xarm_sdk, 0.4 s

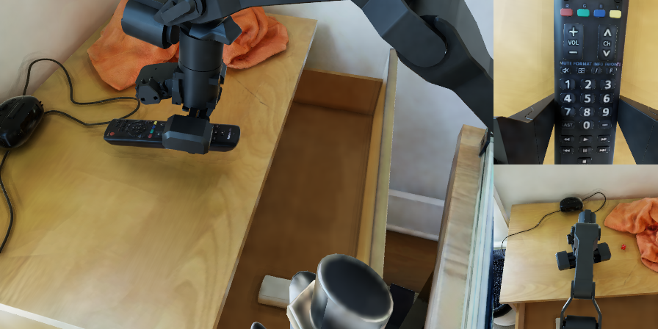R 516 12 40, 13 5 -99, 32 -95 0, 45. Camera 236 430 503, 29 -62 -73, -91 -42 0
arm.set_servo_cartesian([515.8, 11.8, 40.0, 180.0, -8.1, 18.9])
arm.set_gripper_position(449)

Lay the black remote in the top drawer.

arm.set_servo_cartesian([490.1, 11.1, 64.3, 180.0, -8.2, 18.9])
arm.set_gripper_position(322)
